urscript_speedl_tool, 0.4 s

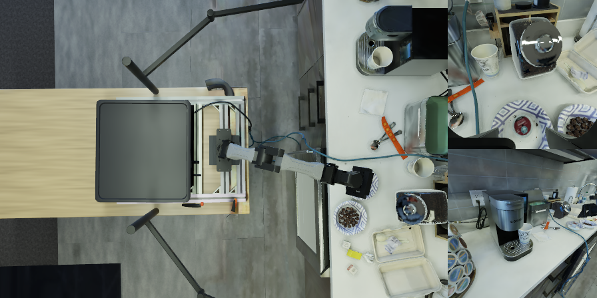R 595 1864 -95, 86 47 -21, -24 0 -97, 74. Camera 1995, 0 100 3, 100 0 0

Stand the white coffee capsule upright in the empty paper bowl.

speedl(in_tool([-0.003, 0.001, 0.000, 0.00, 0.00, 0.01]), a=5)
rq_move(2)
